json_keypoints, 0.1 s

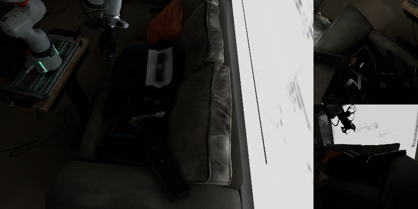R 445 -75 426, -5 -60 -80, -73 57 -38, 88. Camera 905 -796 1269, -14 53 -84, 97 26 0
{"arm": {"points": [450.6, -3.8, 522.2, 484.5, -105.9, 446.4, 405.4, -44.5, 405.5]}}

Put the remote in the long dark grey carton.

{"arm": {"points": [503.2, 61.4, 467.3, 559.2, -30.6, 391.7, 466.8, 9.3, 352.0]}}
